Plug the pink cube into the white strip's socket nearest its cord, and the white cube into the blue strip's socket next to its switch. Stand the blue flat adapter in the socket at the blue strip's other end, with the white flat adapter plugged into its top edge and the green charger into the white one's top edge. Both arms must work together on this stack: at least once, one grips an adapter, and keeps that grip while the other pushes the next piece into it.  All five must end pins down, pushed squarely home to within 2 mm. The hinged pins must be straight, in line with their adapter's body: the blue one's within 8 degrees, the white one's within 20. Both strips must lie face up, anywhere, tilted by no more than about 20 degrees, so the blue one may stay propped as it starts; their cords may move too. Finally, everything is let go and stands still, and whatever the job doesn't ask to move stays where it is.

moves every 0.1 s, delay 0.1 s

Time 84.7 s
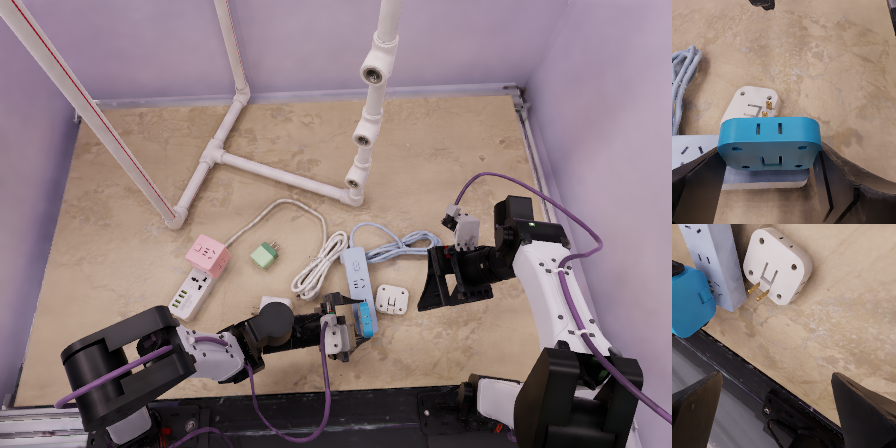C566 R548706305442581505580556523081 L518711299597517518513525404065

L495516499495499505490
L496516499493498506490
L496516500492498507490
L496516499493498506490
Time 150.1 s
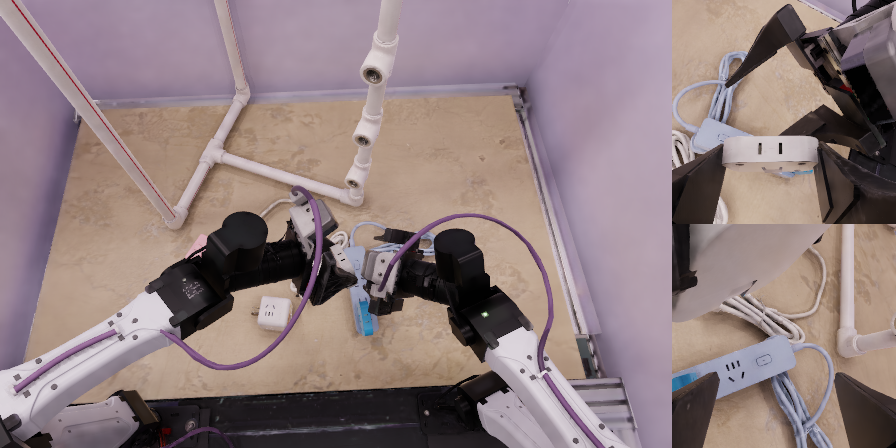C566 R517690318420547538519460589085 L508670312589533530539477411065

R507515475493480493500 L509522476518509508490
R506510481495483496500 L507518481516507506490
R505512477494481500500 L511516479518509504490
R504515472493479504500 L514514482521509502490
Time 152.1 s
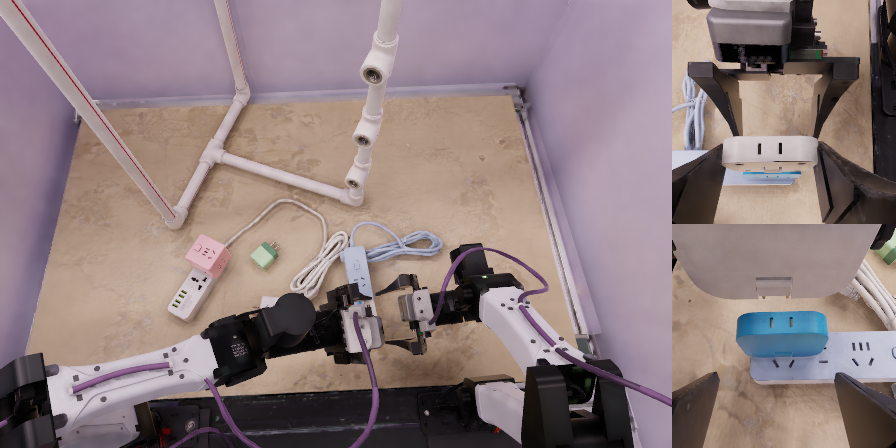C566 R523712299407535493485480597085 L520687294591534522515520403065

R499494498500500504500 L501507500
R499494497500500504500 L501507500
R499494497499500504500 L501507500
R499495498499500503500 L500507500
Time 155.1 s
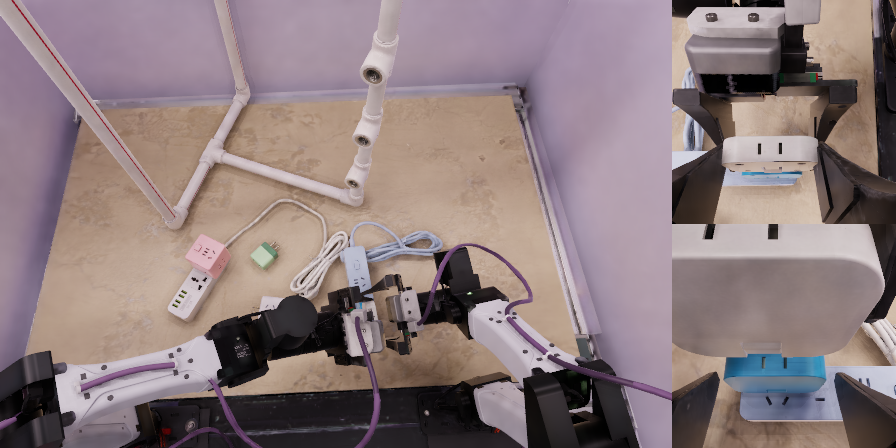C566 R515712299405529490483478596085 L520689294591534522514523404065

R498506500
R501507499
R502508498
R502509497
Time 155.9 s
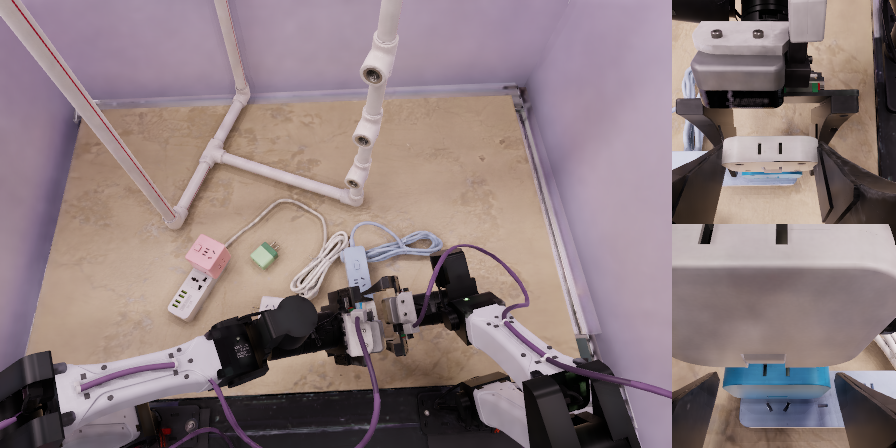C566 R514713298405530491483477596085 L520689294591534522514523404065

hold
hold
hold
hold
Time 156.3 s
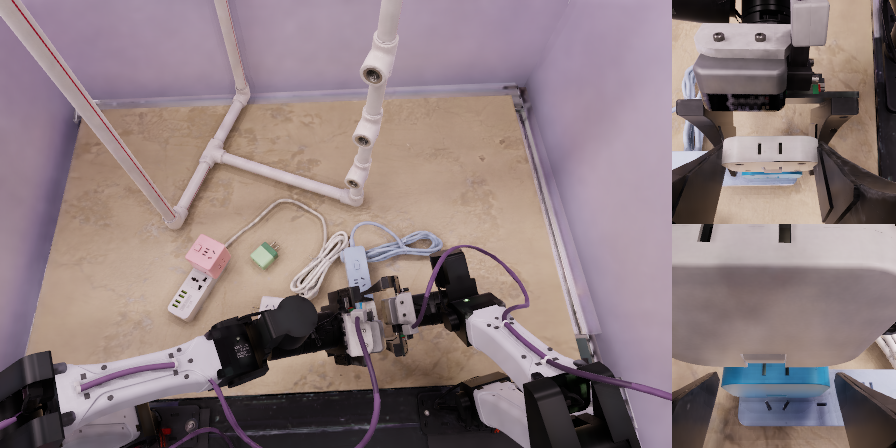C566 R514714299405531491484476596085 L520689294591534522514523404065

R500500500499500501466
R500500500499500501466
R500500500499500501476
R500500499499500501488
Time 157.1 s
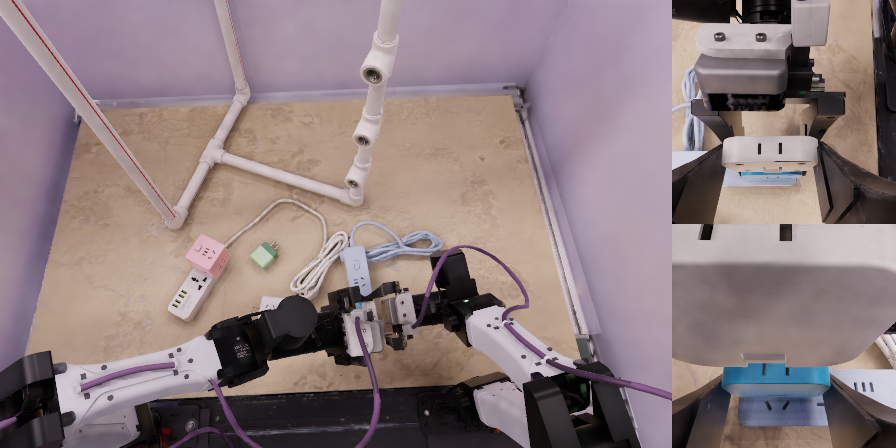C566 R514714299405531492484476596065 L520689294591534522514523404065

hold
hold
L501501501
L502502503
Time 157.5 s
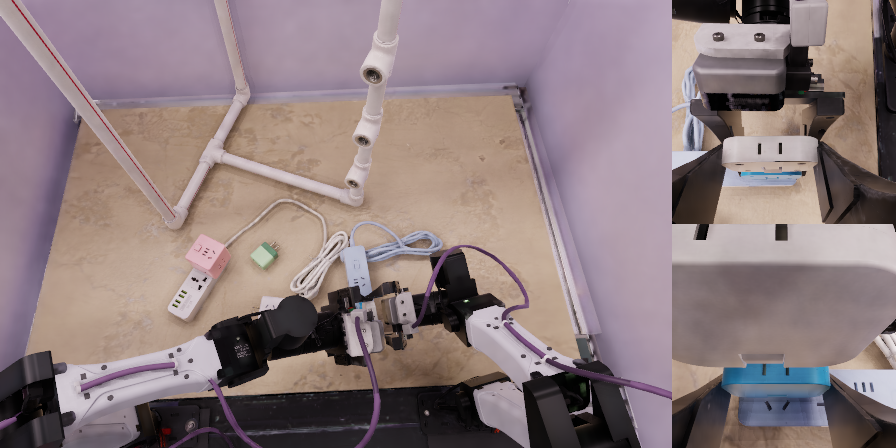C566 R514714299405530492484477596065 L520689294591534522514523404065

L502503503
L502503504500500501490
L502502505
L502501505
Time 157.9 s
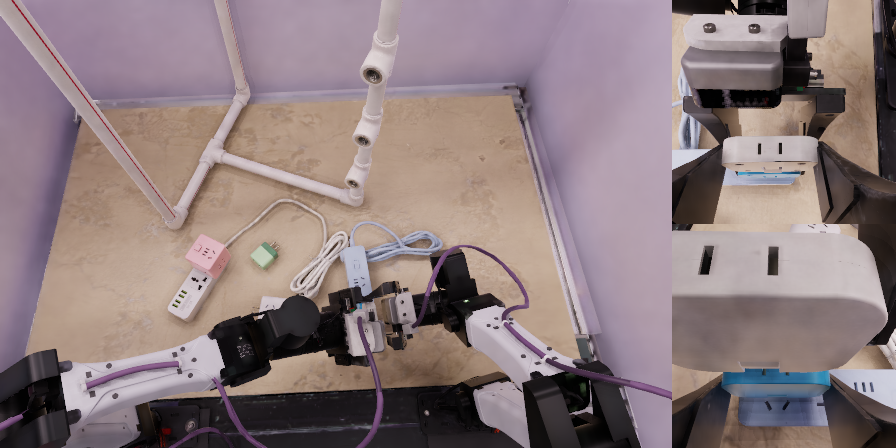C566 R514714299405530492484477596065 L520691294591536522514522404065

L501500505
L501499504
L501497503
L501497503
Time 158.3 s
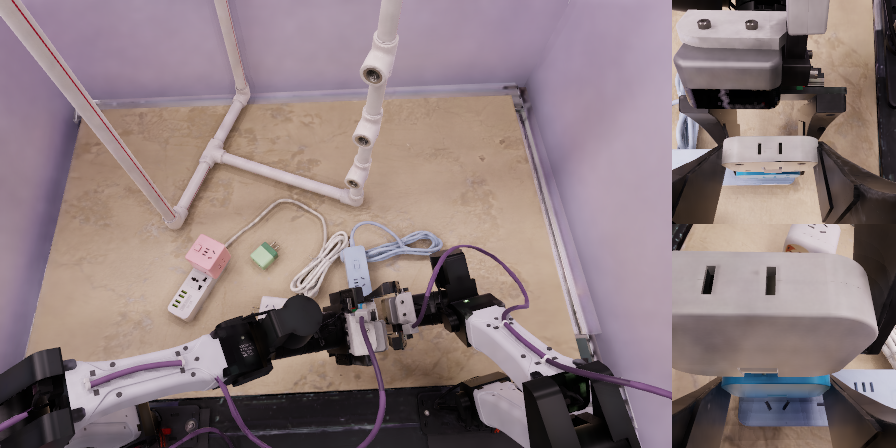C566 R514714299405530492484477596065 L521692294590537522514522403065

L501497503
L501497503
L501497502
L502497502
L502497501
L502497500
L501497500
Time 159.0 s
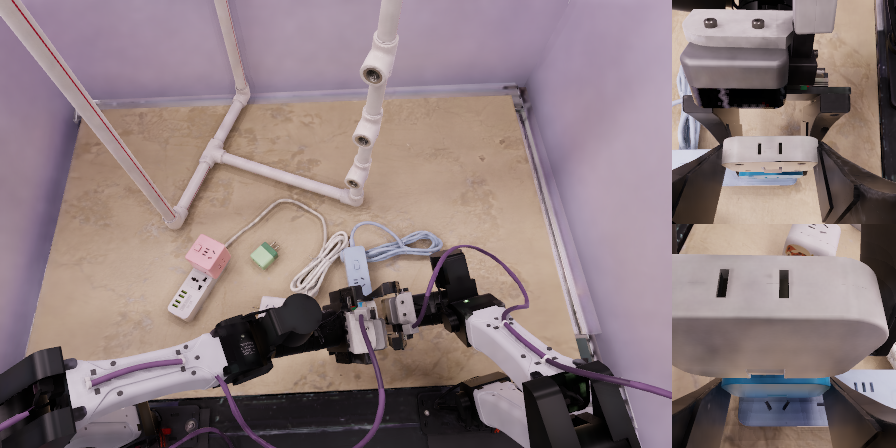C566 R514714299405530492484477596065 L521692295591536522514522404065

L501497500
hold
hold
hold
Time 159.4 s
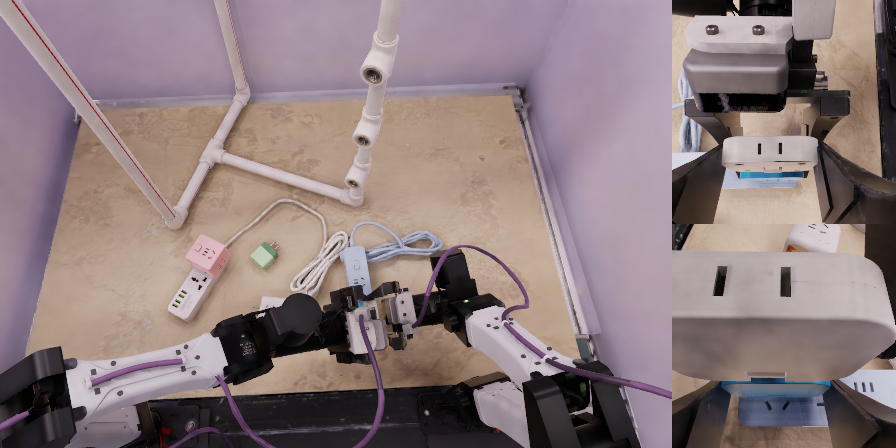C566 R514714299405530492484477596065 L521691295591536521514523404065

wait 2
L499500501
L499500502
L499501502
L498501503
L499501501
L499502501
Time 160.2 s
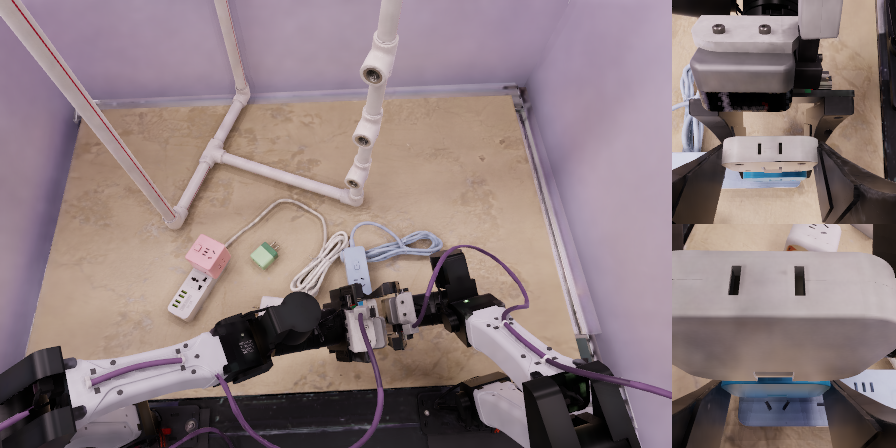C566 R514714299405530491484477596065 L521691295591536522514523404065

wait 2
L499502500
L499502500
L499502500
L499502500
L499502499
L499502499
L499502499
L499502499
L499502500
L499502500
L499502499
L499502499
L500503498
L499503498499500501490
L499504498
L498506500
L498507500
L498510500
L498512500
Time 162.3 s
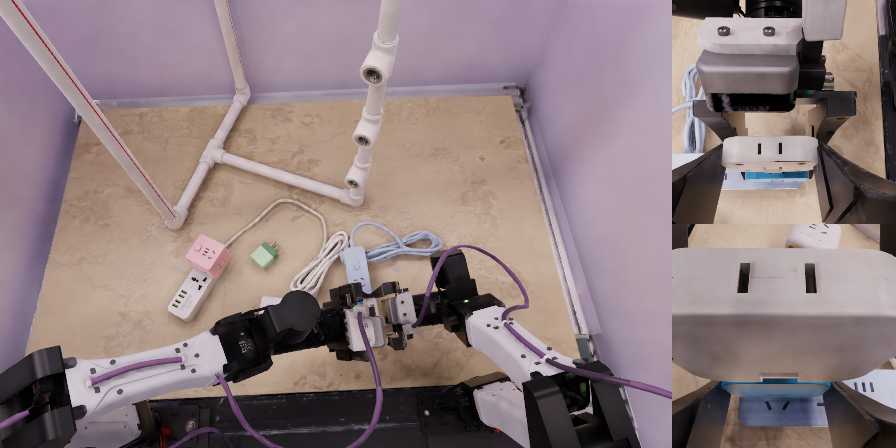C566 R514714298405530491484477596065 L521691296591535522514523404065

L498512500
L498510499
L498507500
L498506499
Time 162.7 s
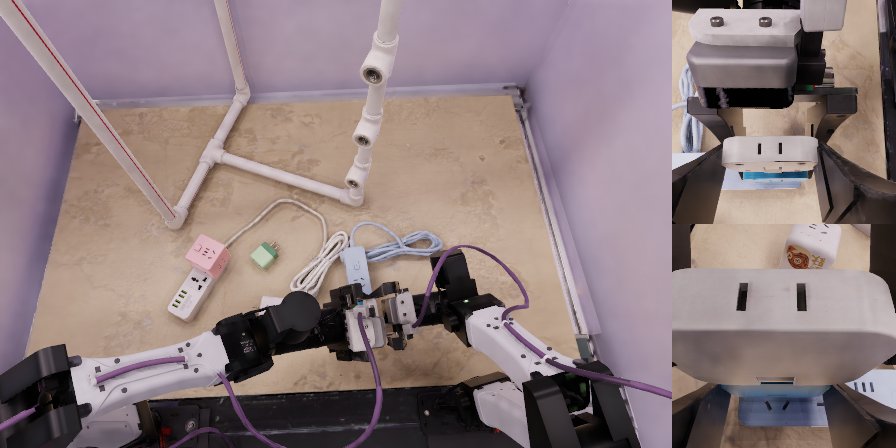C566 R514714298405530491484477596065 L521692296591535521514523404065

L498507499
L498507499
L498506499
L499504500
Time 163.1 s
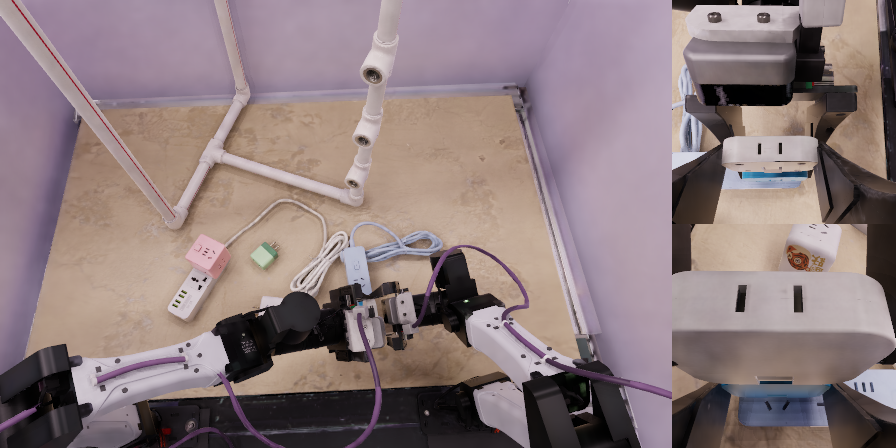C566 R514714298405530491484477596065 L521693296591535521514523404065

L499502500
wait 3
L498504501
L496507501
L496509501499499501490
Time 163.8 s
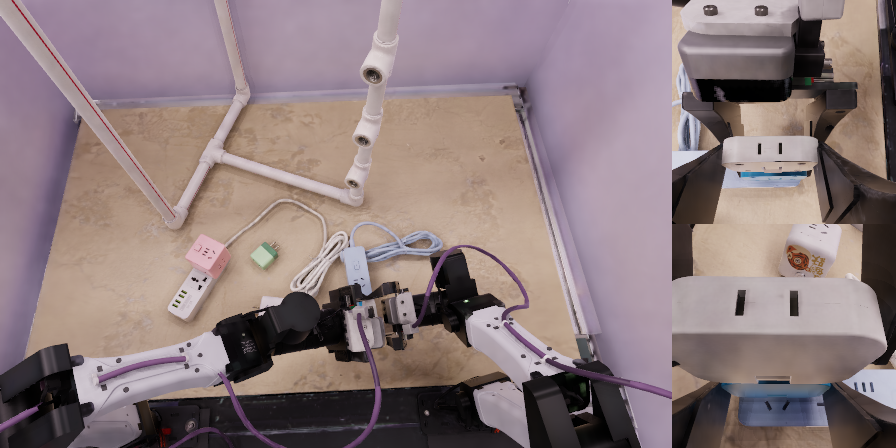C566 R514714298405530491484477596065 L521694296591535521514522403065

L496512502
L496514502498499503490
L495515503498498504490
L495514502498498504490
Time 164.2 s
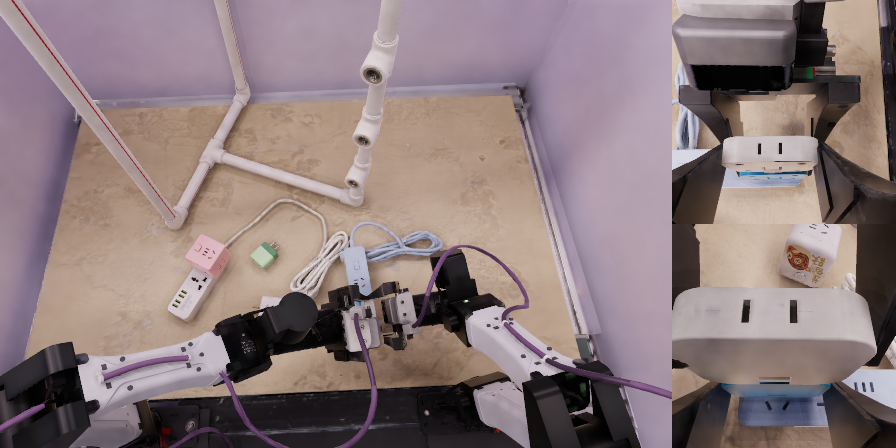C566 R514714298405530491484477596065 L520695296592535521514522403065

L493518502498498505490
L493517502497498506490
L494517502496498507490
L494517502496497507490
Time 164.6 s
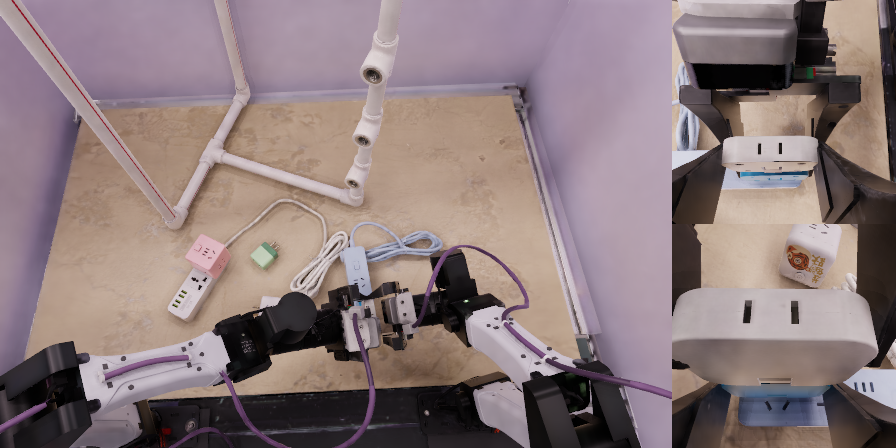C566 R514714298405530491484477596065 L520695296592534521514522403065

L494517502496497507490
L494517501498498506490
L493517501500498505490
L493517501501498505490
L493516500500498505490
L494516500499498506490
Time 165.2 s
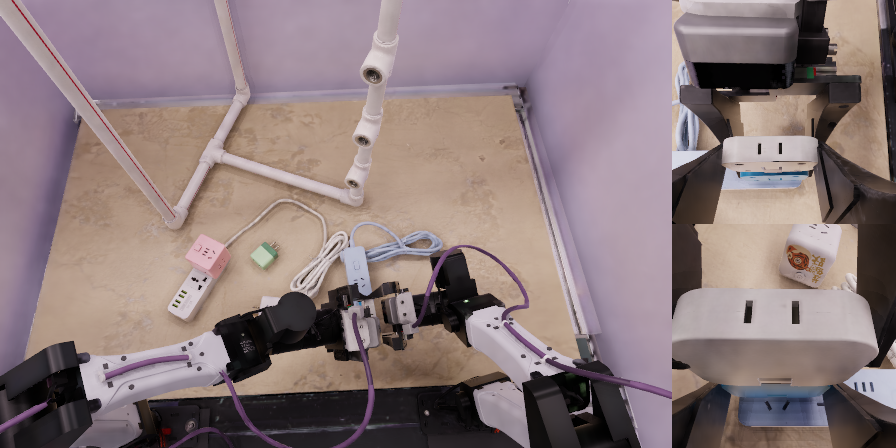C566 R514714298405530491484477596065 L520695296592533521514522403065

L494517501498498506490
L494516501498498506490
L494516501498498506490
L494516501498498506490
L494516501498498506490
L494516501498498506490
L494516501498498506490
L494516501498498506490
L494516501498498506490
L494516501498498506490
L494516500498498506490
L494516501498498506490
L494516501498498506490
L494516501498498506490
L494516501497498507490
L494517502495497508490
L494517502495497508490
L494517502496497509490
L493518501499498507490
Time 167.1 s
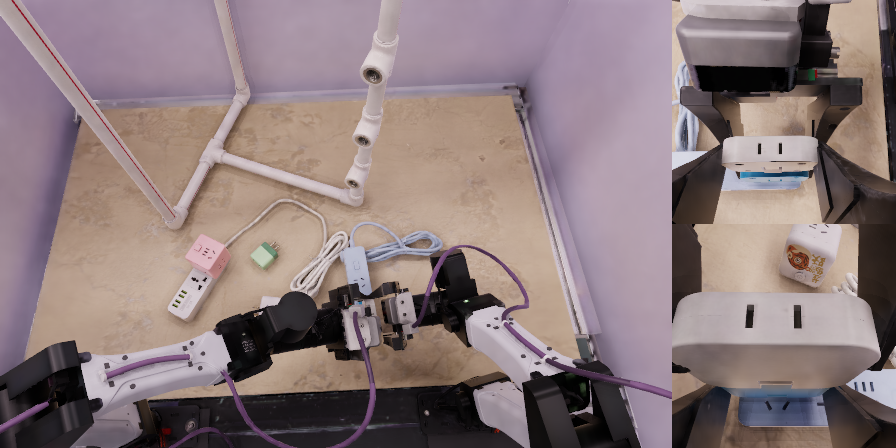C566 R514714298405530491484477596065 L521695296592534521514521403065

L492518500502499506490
L492517499502499506490
L492517499502498506490
L492517500500498507490
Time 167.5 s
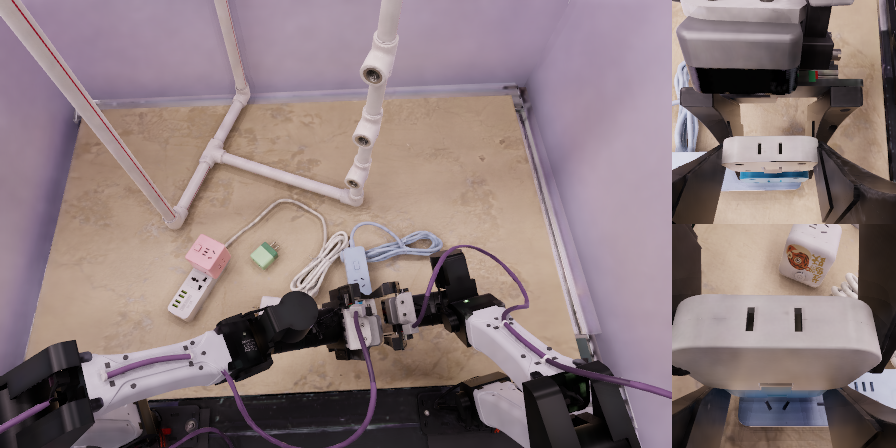C566 R514714298405530491484477596065 L521695296592534521514521403065

L491517502499498507490
L491517502499498507490
L492517501499498507490
L492517500499498507490
L492517500499498507490
L492517501499498507490
L493516501499498506490
L493516501499499506490
L493515501499499506490
L493516501499499506490
L493516500499499506490
L493516501499498506490
L493516501499499506490
L493516501499499506490
L493516500499499506490
L493516501499499506490
L492516501498498507490
L492517501496498508490
L492517501496498508490
L492517501496498508490
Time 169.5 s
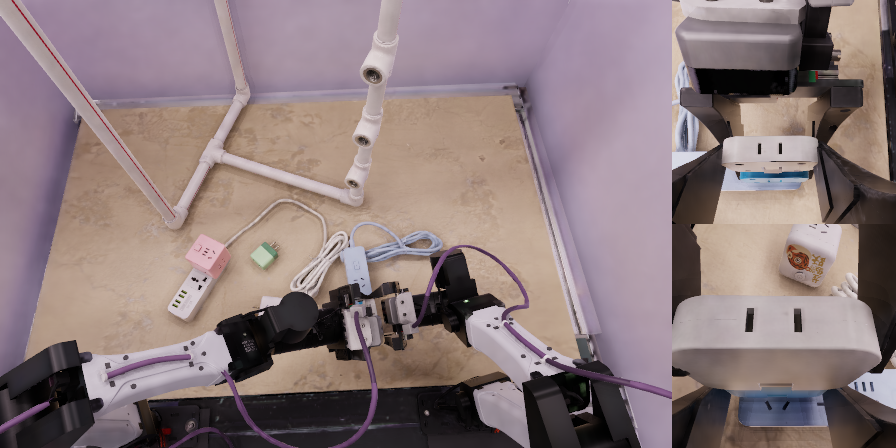C566 R514714298405530491484477596065 L521695296592534521514521403065

L491517500499499506490
L491517499502499505490
L491517499502499505490
L491517500502499505490
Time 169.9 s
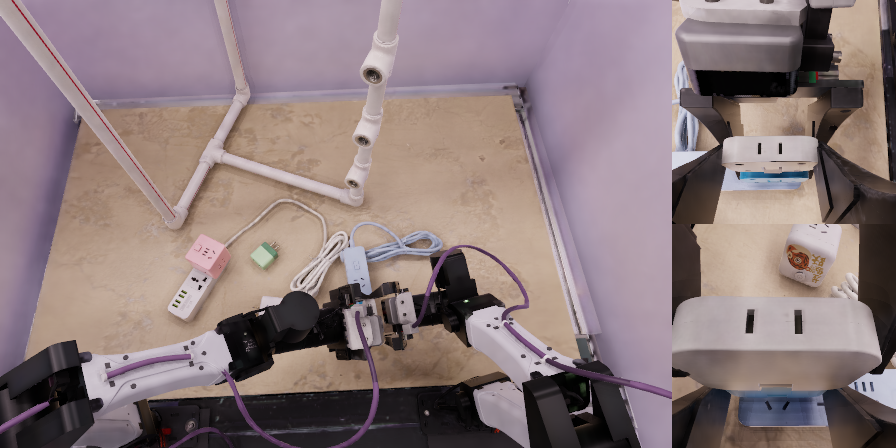C566 R514714298405530491484477596065 L521695296592534521514522403065

L491517500500499506490
L491517501498498507490
L491517501498498507490
L491517501498499507490
L491517501498499507490
L491517501498498507490
L491517501498499507490
L491517501498499507490
L491517501498498507490
L491517501498499507490
L491517501498499507490
L491517501498498507490
L491517501498498507490
L491517501498499507490
L491517501498499507490
L492515500498499506490
L492512500498499506490
L493510500498499505490
L493507499499499504490
L494505499499499504490
L494503499499500503490
L494503499499500503490
L494503499499500503490
L494503499499500504490
L494503499499500503490
L495503499499500503490
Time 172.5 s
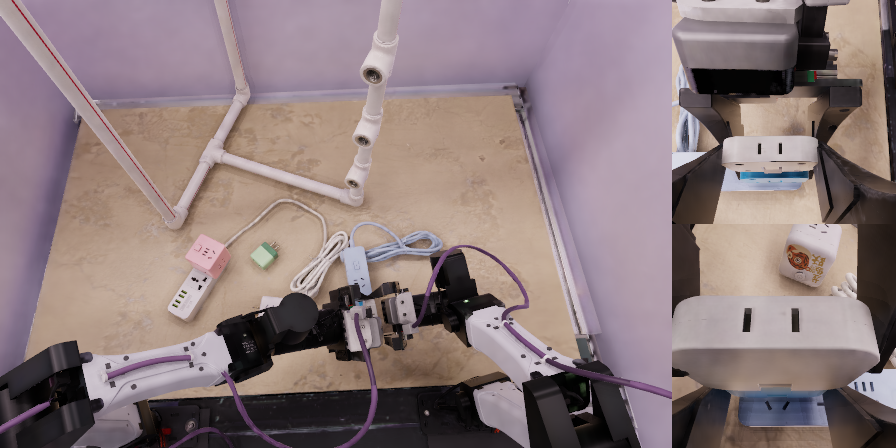C566 R514714298405530491484477596065 L521695296592534521514522404065

L495503499
L496503499
L498502499
L499502500
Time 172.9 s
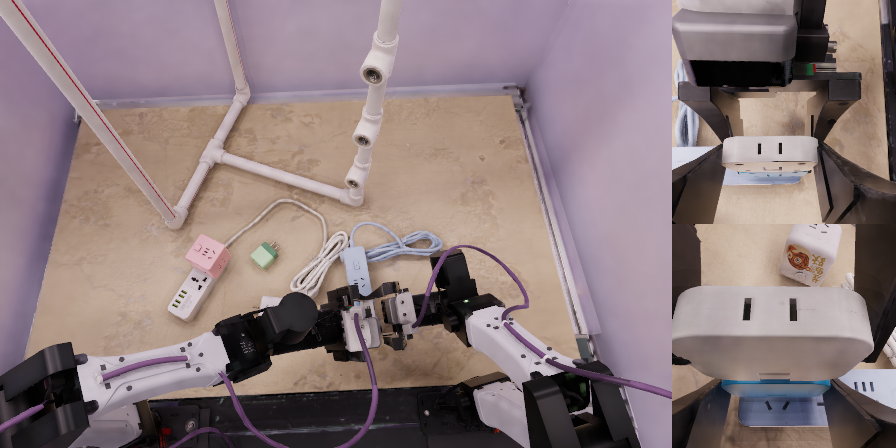C566 R514714298405530491484477596065 L520695296591536521514522403065

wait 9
L499504501
L498506502499499501490
L497508502
L496510502499498502490
L496512503499498503490
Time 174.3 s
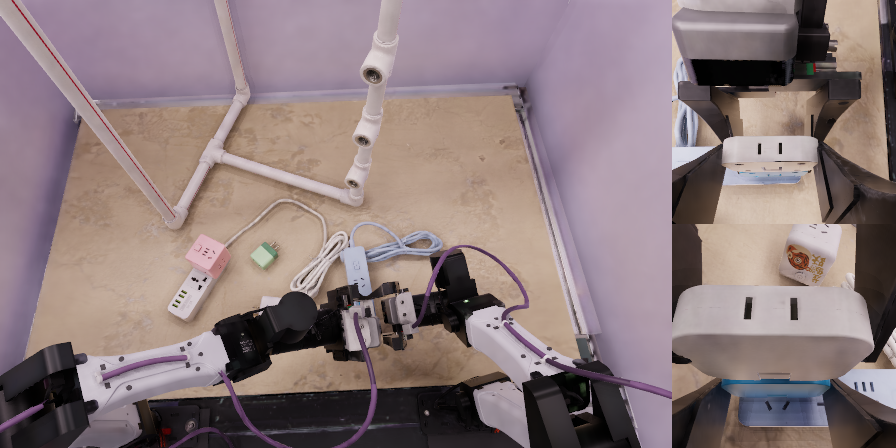C566 R514714298405530491484477596065 L520695296591536521513522403065

L495515503499498504490
L495514503499498504490
L495514503499498504490
L495514503499498504490
L495514503499498504490
L495514503499498504490
L495514503499498504490
L495514503499498504490
L495514503499498504490
L495515503499498504490
L495514503499498504490
L495514503499498504490
L495514503499498504490
L495514503499498504490
L495515502497498504490
L495516502496498505490
L496516502496498505490
L496516501495498506490
L496516500498498505490
L496517499501498504490
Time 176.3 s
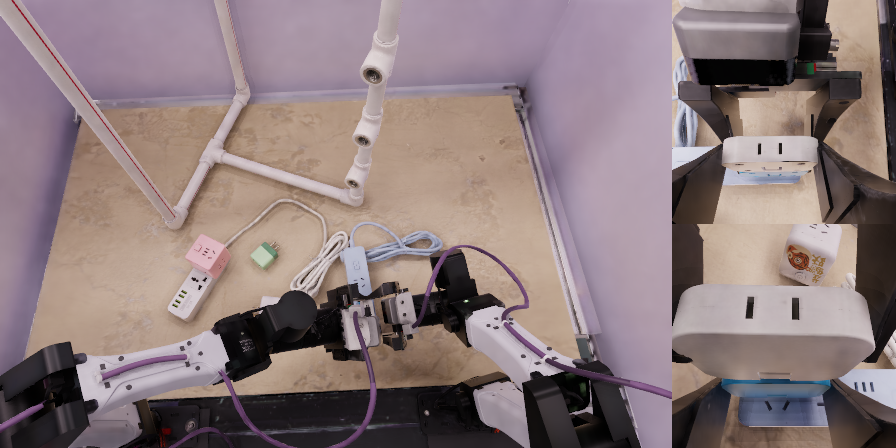C566 R514714298405530491484477596065 L520695296591536520513521403065

L496517499502498504490
L495517499502498503490
L496517500499498505490
L496516501496497506490
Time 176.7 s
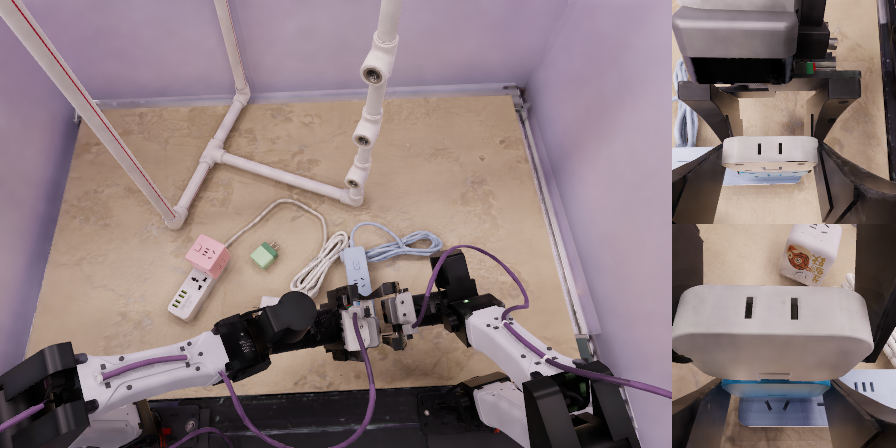C566 R514714298405530491484477596065 L520695296591535520513522403065

L496516501496497506490
L496516501497498506490
L496516500500498504490
L496516499503498503490
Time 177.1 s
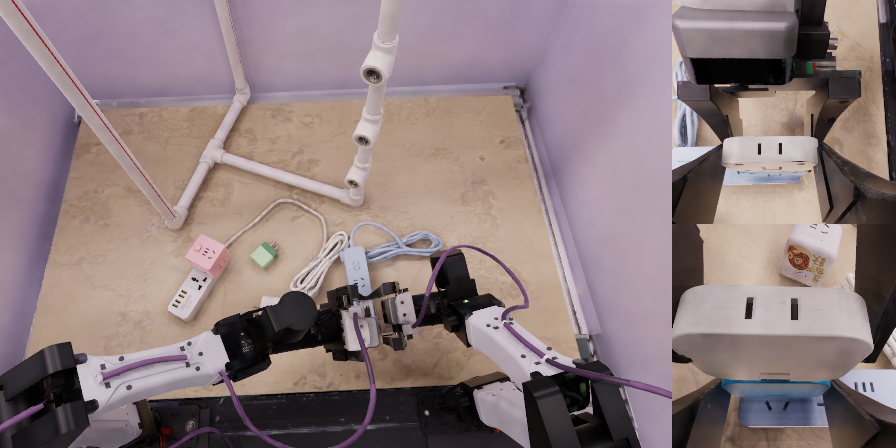C566 R514714298405530491484477596065 L520696296591536520513522403065

L496516499502498504490
L496516499501498504490
L497513500499498504490
L498511500498498504490
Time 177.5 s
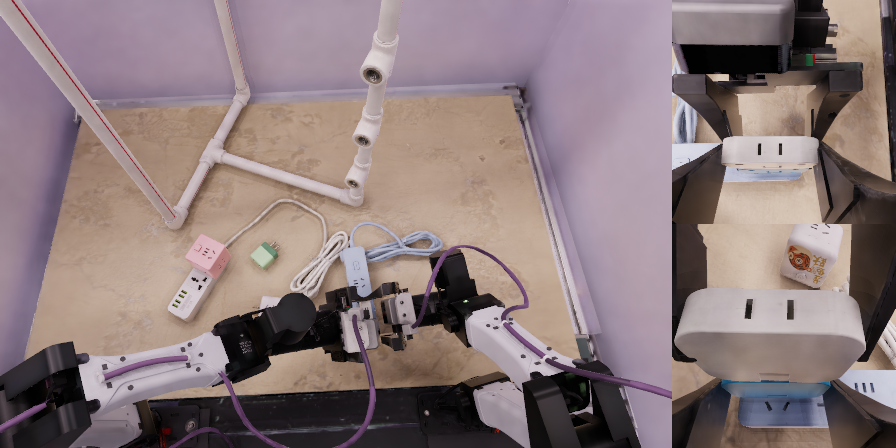C566 R514714298405530491484477596065 L519697296591536521513523403065

L498511500498498504490
L498511500498498503490
L498511500498498503490
L498511500498498503490
L498511500498498503490
L498511500498498503490
L498511500498498503490
L498511500498498503490
L498511500498498504490
L498511500498498503490
L498511500498498503490
L498511500498498504490
L498511500498498503490
L499503499499499502490
R500501500 L500496498500500500490
L500495498500500500521
L500495498500500500521
R500501500500500500525 L502492498500500499519
